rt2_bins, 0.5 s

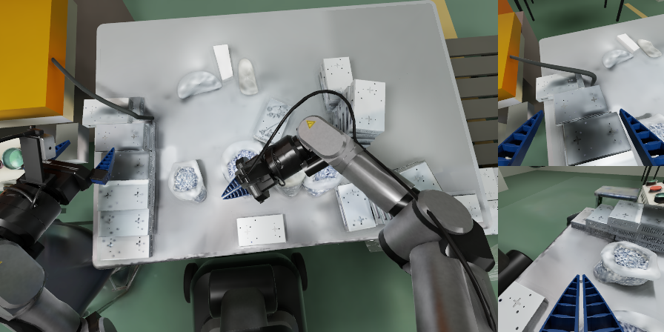R 312 25 98, -38 81 -44, 90 43 0, 4. L 439 324 206, 78 -19 -59, -25 -97 -2, 101. Camera 267 -23 754, 18 -3 -98, -9 -100 1

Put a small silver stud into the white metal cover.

0 103 94 135 129 130 87 255 128 128 128 128 128 128 0
